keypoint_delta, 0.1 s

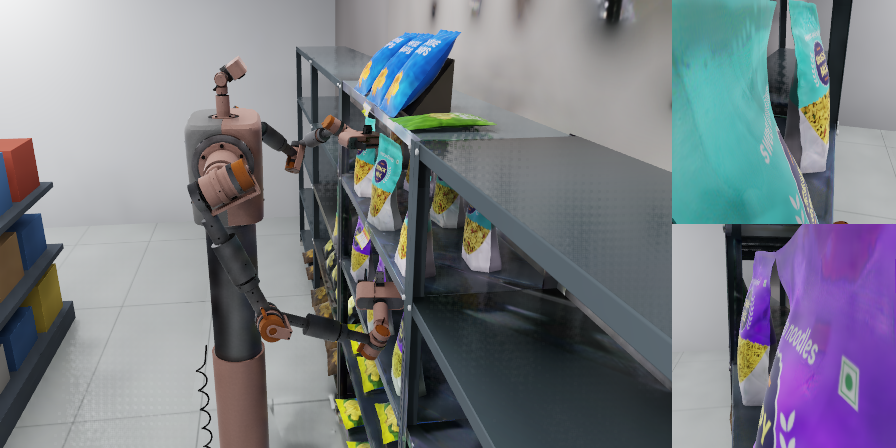R 140 802 1734, 4 -17 98, 100 -2 -5, 78. L 129 418 1879, 33 -4 -94, -95 -3 -32, 78. Camera 654, 0 34 94, 100 0 0

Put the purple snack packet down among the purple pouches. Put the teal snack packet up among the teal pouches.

R488498488509503503509503496 L488503508503497500502493503
